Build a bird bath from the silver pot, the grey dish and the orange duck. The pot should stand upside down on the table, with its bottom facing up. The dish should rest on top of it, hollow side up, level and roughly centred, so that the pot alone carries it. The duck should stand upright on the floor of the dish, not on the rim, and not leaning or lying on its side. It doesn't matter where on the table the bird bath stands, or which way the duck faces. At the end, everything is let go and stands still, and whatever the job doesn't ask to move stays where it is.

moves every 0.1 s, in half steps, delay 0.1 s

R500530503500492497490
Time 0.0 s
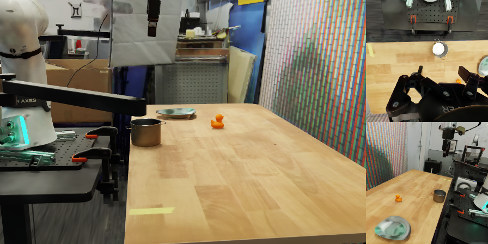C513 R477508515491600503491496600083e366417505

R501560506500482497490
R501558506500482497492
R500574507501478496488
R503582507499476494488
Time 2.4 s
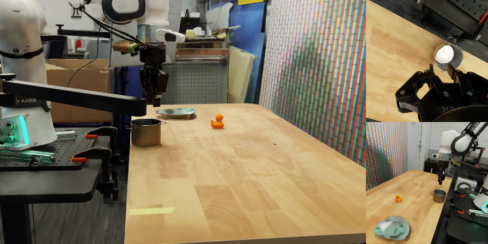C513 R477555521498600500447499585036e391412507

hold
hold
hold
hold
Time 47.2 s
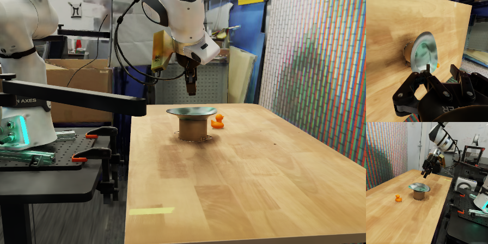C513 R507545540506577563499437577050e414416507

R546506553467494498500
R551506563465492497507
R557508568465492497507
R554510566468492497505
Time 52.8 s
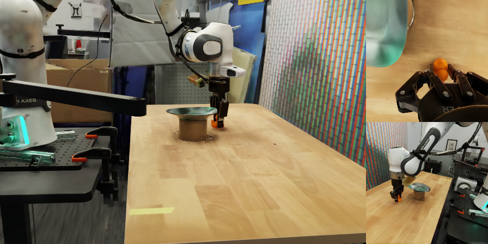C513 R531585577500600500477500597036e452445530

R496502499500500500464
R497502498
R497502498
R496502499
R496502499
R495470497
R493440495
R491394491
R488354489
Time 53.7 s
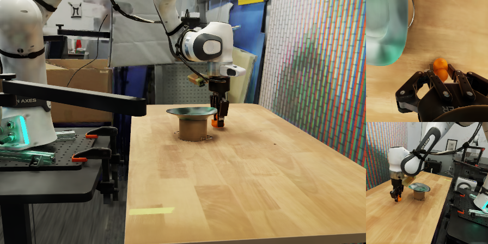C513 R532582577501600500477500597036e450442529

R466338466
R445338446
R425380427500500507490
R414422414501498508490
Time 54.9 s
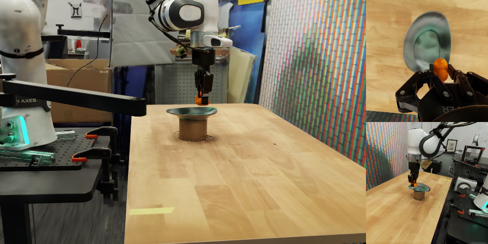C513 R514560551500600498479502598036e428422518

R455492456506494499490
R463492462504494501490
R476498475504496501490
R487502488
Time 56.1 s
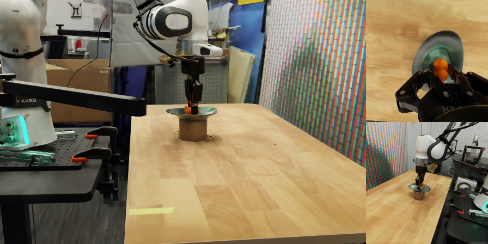C513 R507566545500600499479501598036e426421516

R509496501
R509494501
R509492501
R509492501
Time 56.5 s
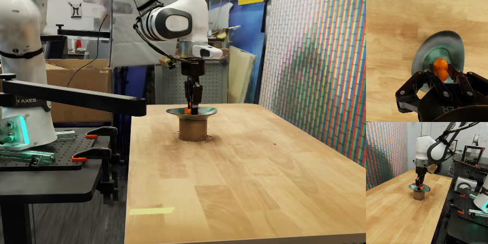C513 R507567545500600499478501598036e427421516

R509492501
R509492501
R506494502
R502494504
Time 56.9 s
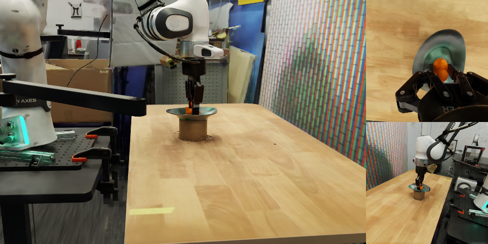C513 R508566544500600500477500597036e427421516

R498498506
R497498505
R496500502
hold
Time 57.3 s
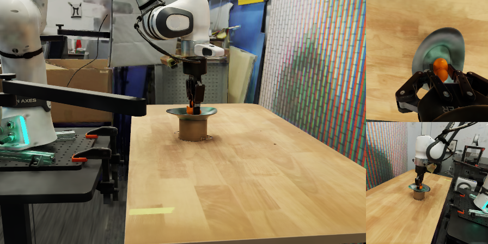C513 R508566545500600500477500597036e427421516

hold
hold
hold
hold
hold
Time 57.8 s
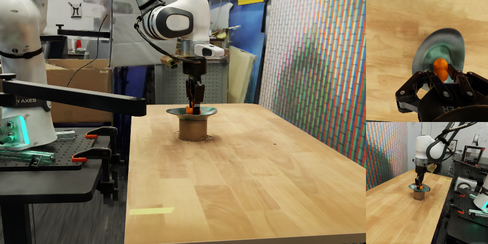C513 R508566545500600500477500597036e427421516

hold
hold
hold
R500498500500500500514
R500498500500500500514
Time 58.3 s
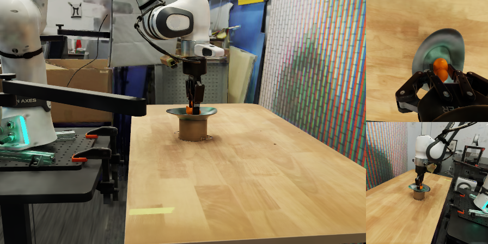C513 R508566545499600500477500597036e427421516

R499496502500500500514
R499496502500500500508
R500472500
R500448500
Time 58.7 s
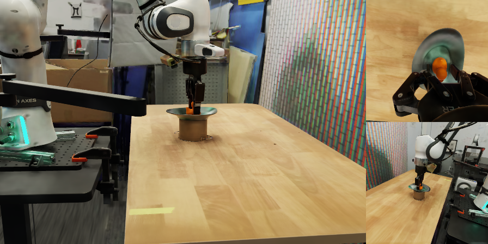C513 R508566545499600500477500597049e426421516

R498414499500500497512
R497388498500500497512
R495372497500498497523
R492368497500498497514
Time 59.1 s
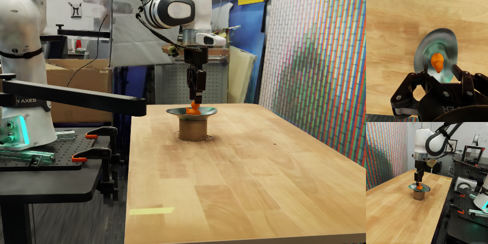C513 R509553545499600500478500597062e419418515

R492384494501498498521
R492404494501498498514
R493442495501498498506
R495472497
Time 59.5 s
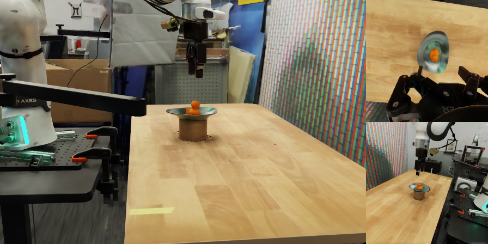C513 R508537545500600500477500597083e409415513

R495492497
R497502498
R497504498
R498502496
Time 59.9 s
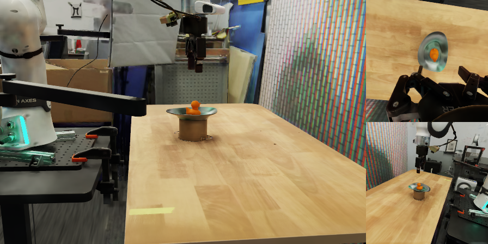C513 R508535545500600500477500597083e407414513

R498502496
R498502496
R498502499
hold
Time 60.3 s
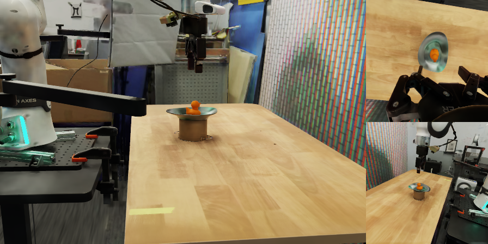C513 R508536545500600500477500597083e407414513

hold
hold
hold
hold
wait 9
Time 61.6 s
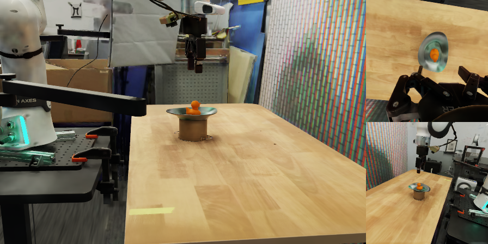C513 R508536545500600500477500597083e407414513

done
